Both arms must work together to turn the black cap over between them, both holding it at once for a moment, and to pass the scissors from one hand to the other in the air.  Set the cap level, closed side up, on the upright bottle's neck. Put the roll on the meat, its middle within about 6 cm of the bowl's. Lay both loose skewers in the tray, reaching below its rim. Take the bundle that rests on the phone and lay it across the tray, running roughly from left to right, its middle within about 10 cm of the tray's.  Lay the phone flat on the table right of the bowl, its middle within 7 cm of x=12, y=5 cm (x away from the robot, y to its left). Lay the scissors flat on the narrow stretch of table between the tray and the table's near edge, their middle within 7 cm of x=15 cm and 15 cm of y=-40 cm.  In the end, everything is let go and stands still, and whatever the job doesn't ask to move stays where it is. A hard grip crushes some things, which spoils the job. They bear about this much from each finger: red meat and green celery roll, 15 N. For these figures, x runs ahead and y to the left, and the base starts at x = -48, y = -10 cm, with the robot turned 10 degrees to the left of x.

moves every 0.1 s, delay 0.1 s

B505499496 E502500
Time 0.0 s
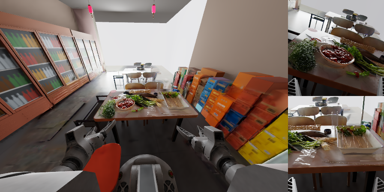C531 R570612334501540592600499499119e551565173 L440606335499533594594468512119e459567172 E500530

B510498495
B514496494
B518495494
B520495494
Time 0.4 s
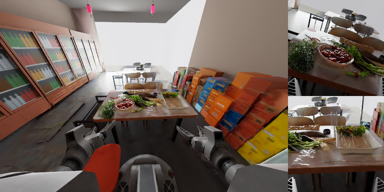C531 R570612335501540592600499499119e552565173 L440606335500533594594468512119e459567172 E500530

B521494494
B522494494
B522494493
B522494493
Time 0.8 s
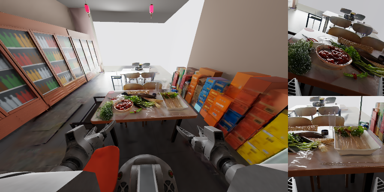C531 R565611336501540592600499500119e547564175 L435606336499533594594468512119e455566173 E500530

B521494493
B521495493
B521495494
B521495494
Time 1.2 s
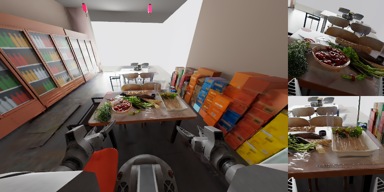C531 R571612338500540592600499500119e554565176 L441607336498533594594468513119e462567173 E500530

B521494494
B521494493
B521494493
B522494493
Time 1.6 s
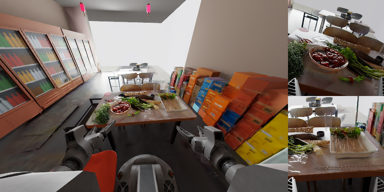C531 R569608342500540592600499501119e553560180 L439602340498533594594468513119e460562177 E500530

B522494494
B522494494
B522494494
B521494494
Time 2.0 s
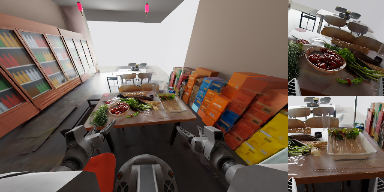C532 R570612336500540592600499500119e553564174 L440606335499533594594468512119e460566172 E500530

B521495493
B521495493
B521495493
B521494493
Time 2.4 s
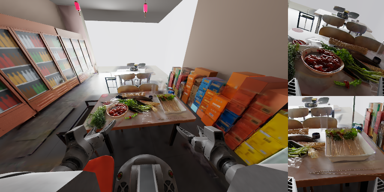C531 R567607335500540592600499501119e550560174 L437601334498533594594468513119e458562171 E500530

B522494494
B522494494
B522494494
B522494493
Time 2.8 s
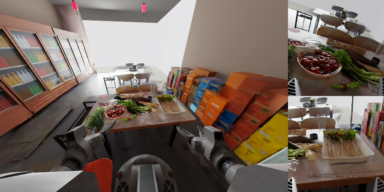C531 R570611344499540592600499501119e555564182 L440606341497533594594468514119e462566179 E500530

B521494493
B521495493
B521495494
B521495494
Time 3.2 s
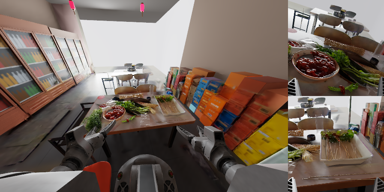C530 R570609335500540592600499501119e554562174 L440603334498533594594468513119e461564171 E500530

B521495494
B522494494
B522494494
B522494493
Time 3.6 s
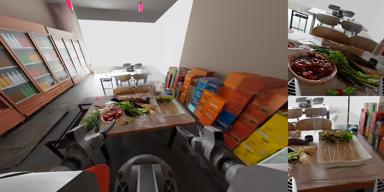C531 R572608338500540592600499500119e555561176 L442602337499533594594468513119e462563174 E500530

B522494493
B521494493
B521495494
B521495494
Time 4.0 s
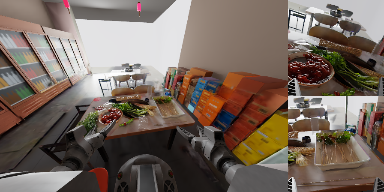C531 R572610338499540592600499501119e557563177 L442604336498533594594468513119e464565173 E500530

B521495494
B521494493
B522494493
B522494493
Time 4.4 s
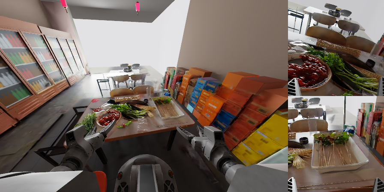C531 R568610338498540592600499503119e555563176 L438604334496533594594468515119e463565172 E500530

B522494494
B522495494
B521495494
B521495493
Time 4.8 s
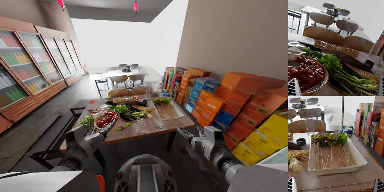C531 R570607335500540592600499500119e553560173 L440602334498533594594468513119e461562171 E500530

B521495493
B521494493
B522494494
B522494494
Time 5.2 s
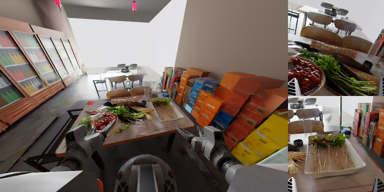C531 R572611340499540592600499501119e557564178 L443605338498533594594468513119e464566175 E500530

B522494494
B522495494
B521495493
B521495493
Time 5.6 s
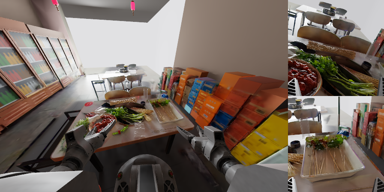C531 R572607336500540592600499500119e555560174 L442601335499533594594468513119e463562172 E500530

B521495493
B521494493
B521494494
B522494494
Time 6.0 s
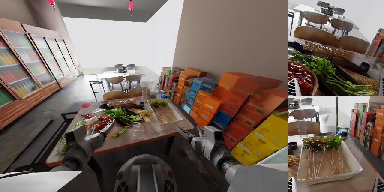C531 R569612335499540592600499502119e554565174 L439606332497533594594468514119e462567170 E500530

B522494494
B522495493
B522495493
B521495493
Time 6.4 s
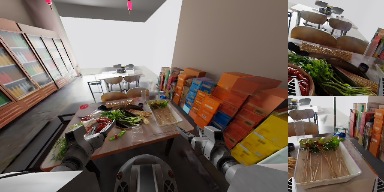C531 R573609339500540592600499501119e558562177 L443603337498533594594468513119e465564174 E500530

B521495494
B521495494
B521494494
B522494494
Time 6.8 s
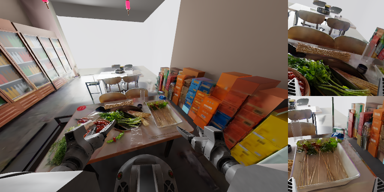C531 R565610338501540592600499499119e547563177 L435604338499533594594468512119e454565175 E500530

B522494493
B522495493
B522495493
B522495494
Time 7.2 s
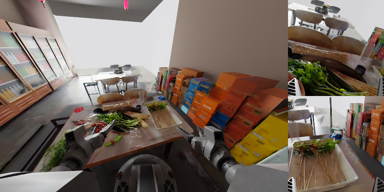C531 R570612338500540592600499501119e553565176 L440606337498533594594468513119e461567174 E500530

B521495494
B521494494
B521494493
B521494493
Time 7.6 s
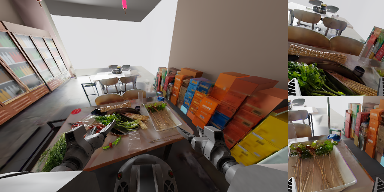C530 R571607339499540592600499502119e557559177 L441601336497533594594468514119e464561173 E500530

B522495493
B522495494
B522495494
B522495494
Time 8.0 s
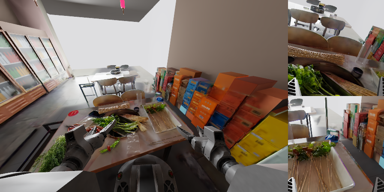C531 R570608336500540592600499501119e554561174 L440602334498533594594468513119e461563171 E500530

B522495493
B521495493
B521495493
B521495494
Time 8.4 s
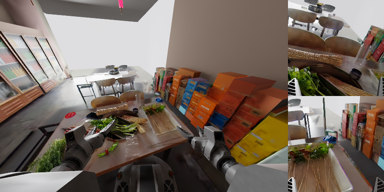C531 R568611337501540592600499500119e551564175 L438605337499533594594468512119e458566174 E500530

B521494494
B522494494
B522494493
B522495493
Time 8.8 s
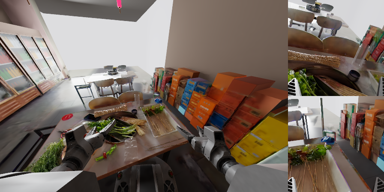C531 R570609340498540592600499503119e557562178 L440603335496533594593468515119e464564173 E500530

B522495493
B522495494
B521495494
B521495494
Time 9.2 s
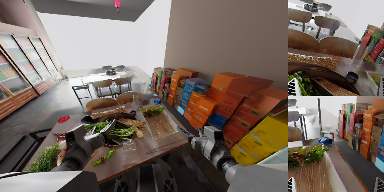C531 R569610337499540592600499501119e554563176 L440604335498533594594468514119e462565172 E500530

B521495494
B521495493
B522495493
B522495493
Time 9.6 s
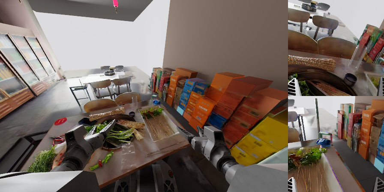C532 R568610334500540592600499501119e552563172 L438604332498533594594468513119e459565170 E500530

B517496495
B512497497
B507498499
hold
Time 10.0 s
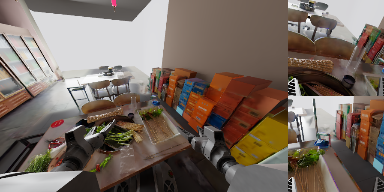C531 R567611338500540592600499500119e550564176 L437605337499533594594468512119e457566174 E500530

hold
hold
hold
R495503500498496499460 L499504494499503502460
R491506500496493497460 L499508488498506504460
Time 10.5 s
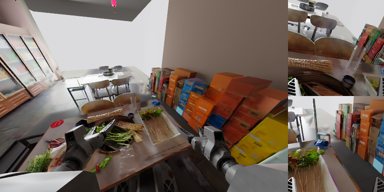C531 R569611338498540592600499502110e556564177 L439604335498533594594468513109e460564172 E500530

R480511502493486495460 L498517475496512507460e461471484
R473515502491480493460 L498524465494516510476e449459482
R465519503489474491460 L499532456490522514484
R461521503487470490471 L498535450489525516500
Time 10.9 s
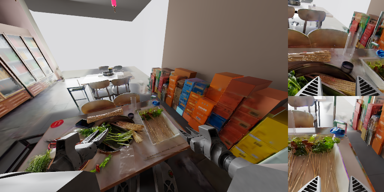C531 R561617337483551584597492524036e569573183 L438611325510540591598480497051e448554167 E500530

R459521504486468489487 L496533457486525516500
R461520506487468488495 L493531465483525516500
R467520507488470488500 L495526475481524515500
R470519506488471488500 L495522483481522515500e425489537
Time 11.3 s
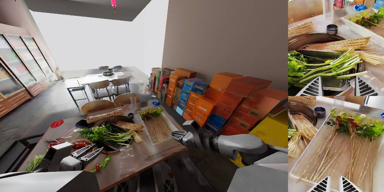C531 R544627335459570559575489565013e598588213 L435623309528562573594498466049e427541168 E500530

R476517504489471486500e561480608 L495520486480523516500e420489552
R483515504491471484500e551465607 L494521484479525517500
R495512500494471481500 L492522486480524517500
R503506498497472480500 L491523487481523516500
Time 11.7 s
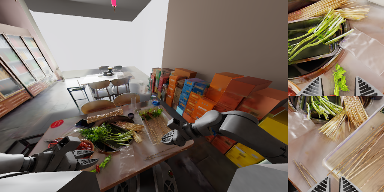C531 R530638328454586524538494592014e618583253 L432631302530586542579502438049e398536187 E500530

R506501498499473480500 L493527491486518513500
R506499499500473480500e500459578 L494531495490512510500
R505502498500473479500e491460578 L497532497494506505500
R504506496500471478500e482456582 L497529503498502502500
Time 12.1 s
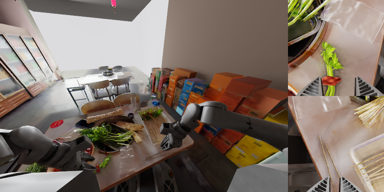C531 R530644319469595505504496600014e621570279 L430643298524595518563499423049e383531212 E500530

R506516501501476478500e476450582 L499521505
R509525507503481478500e463436592 L499513505e498498510
R512529516505488480500e458441582 L498506505e498495507
R515529525508494482500e457456564 L499503500
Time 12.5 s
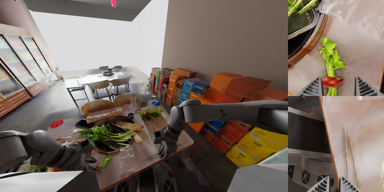C531 R529652311486599495481503598014e613559300 L430650299523596517563499422049e381532218 E500530

R510519528508497488500e467475539
R501511519505498494500
R499505507
R502502501
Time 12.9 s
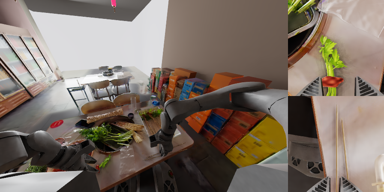C531 R531660318499600502476498597014e602550315 L430651299523596517563499422049e381532218 E500530

R503501500
R503501500
R503501500
R503501500
R502501500
hold
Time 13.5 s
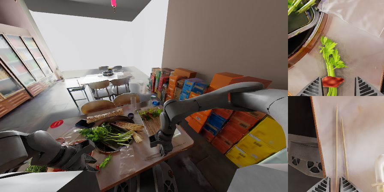C531 R532660318500600502477498597014e601551315 L430651299523596517563499422049e381531218 E500530

hold
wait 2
R500502500 L501501502500502501500
R500503501 L501502504501503501500
R499507501 L504508506501504500500
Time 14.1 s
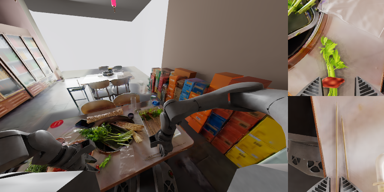C531 R532661318501600502477499597014e601551315 L430651300523596517562499421049e381531220 E500530

R497510502501500501500e499492504 L505513506500504500500
R497511502e498489505 L506516508500503501500
R494506508 L507517509
R496503506 L506515508
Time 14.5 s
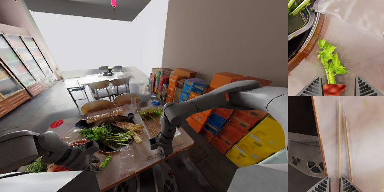C531 R532665317501600502477499597014e600549316 L432657301523596516558499419049e380532225 E500530

R497503503 L504513508
R498501503e497484507 L504511505
R498500502e496480509 L503509505
R496497505 L502506503e501510501
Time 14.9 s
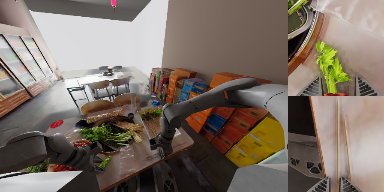C531 R532666317501600502477499597014e599547317 L434662303523596516558500419049e380534231 E500530

R496498504 L501504503e501510497
R497499503 L500500505
Re499490504 L499499503
Re499490504
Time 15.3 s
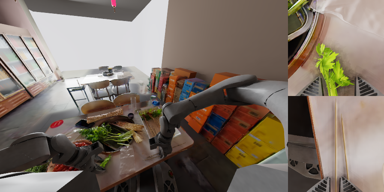C531 R532666318500600502477498597014e598545318 L435663304523596516558500418049e380537231 E500530

R498498504
hold
hold
hold
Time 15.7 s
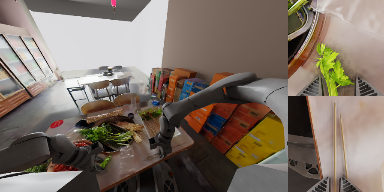C531 R531666319500600502477498597014e598543319 L434663304523596516558500418049e380537231 E500530

hold
hold
hold
hold
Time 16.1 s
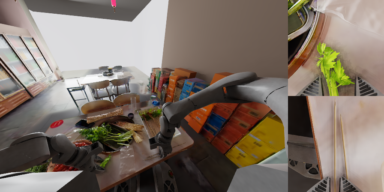C531 R532666319500600502477498597014e598542319 L434663304523596516558500418049e380537231 E500530

hold
R500502500
hold
Re499494502
Re499494502
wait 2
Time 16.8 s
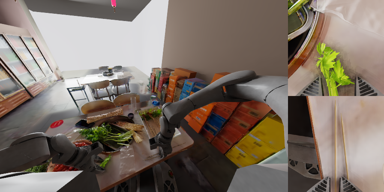C531 R532666318500600502477498597014e597541320 L434663304523596516558500418049e380537231 E500530

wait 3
R500501500
hold
Re499494502
Re499494502
hold
hold
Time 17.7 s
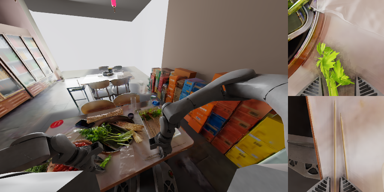C531 R532666319500600502477498597014e597540320 L434663304523596516558500418049e380537231 E500530

R500501499500501500491 L500500500500500500495
R500501499500501500491 L500500500500500500495
L500500500500500500495
L500500500500500500495
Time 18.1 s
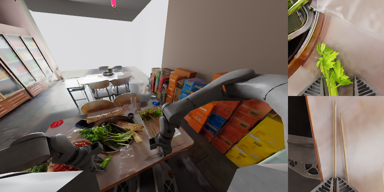C531 R532667319500600503477497597001e597540320 L434663304523596516558500418044e380537231 E500530

L500500500500500500495
L500500500500500500495
L500500500500500500495
L500500500500500500495
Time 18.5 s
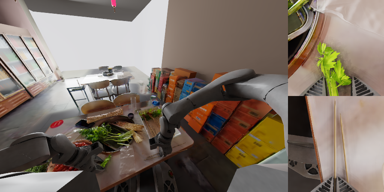C531 R532667319500600503477497597001e597540320 L434663304523596516558500418036e380537231 E500530

L500500500500500500495
L500500500500500500495
L500500500500500500495
L500500500500500500495
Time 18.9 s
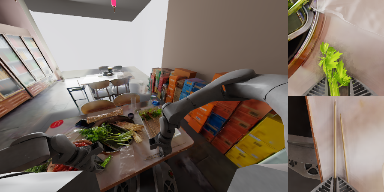C531 R532667319500600503477497597001e597540320 L434663304523596516558500418029e380537231 E500530

L500500500500500500495
L500500500500500500495
hold
L500500500500500500508
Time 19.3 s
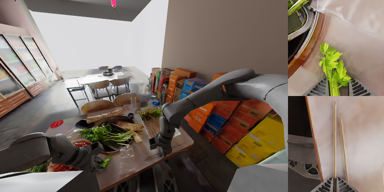C531 R532667319500600503477497597001e597540320 L434663304523596516558500418028e380537231 E500530

hold
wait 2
R500497500
R499493500 L500499500
R499481500 L501491500
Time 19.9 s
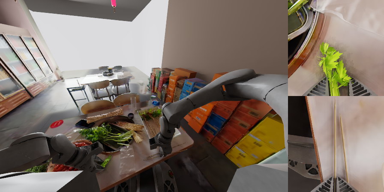C531 R531666319500600502478498597001e597539321 L434663304523596516558500418028e380537230 E500530

R500470500e501471504 L501484499
R501459502500499500500e503460503 L502475498
R499452507 L502469497
R501454515501491501500 L494468498
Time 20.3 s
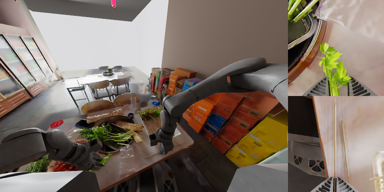C531 R531654318500600501477499597001e597529321 L435655305523596517558501418028e380535228 E500530

R505459523501484500500 L486470498
R506469535501475500500e506450490 L470480501499498500500
R506478544502469501500 L460488503
R507483549502466501500 L447493507499498499500
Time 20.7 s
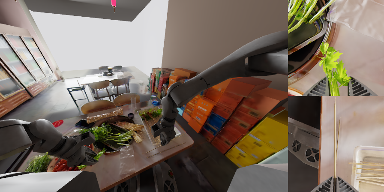C531 R534641327500600501452499588001e600513319 L426643306522596517558501419028e381531221 E500530

R506484550501465501500 L440495509499497499500
R507489549502464500500 L439497509499497500500
R508494548503464500500 L442496510499497500500
R508499546504465499500 L452500509
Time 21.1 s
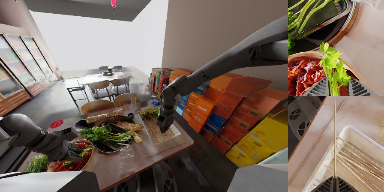C531 R537637348498600503415497553001e601505316 L403641309522596517561500421028e381527217 E500530

R509502545504465499500e497514506 L460504509
R508505543504465499500e496518508 L477510506
R508506541504465500500 L490515503500499500500
R507508540503466500500 L498516503
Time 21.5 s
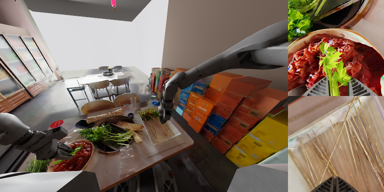C531 R540637368497599510400496504001e599508318 L389643310522596517563499422028e381527219 E500530

R507510538503467499500 L500516503
R504517525502477499500 L501511503e499497507
R501522512500487500500 L502506503e499496505
R498525504499494501500 L502504500
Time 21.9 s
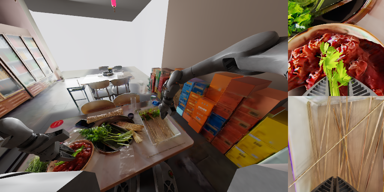C531 R543641383494599513406499466001e594514322 L388649311521596517563500422028e380527221 E500530

R497526499e498522503 L501502500
R496520497e500518502
R499515497
R499507501 L502501500
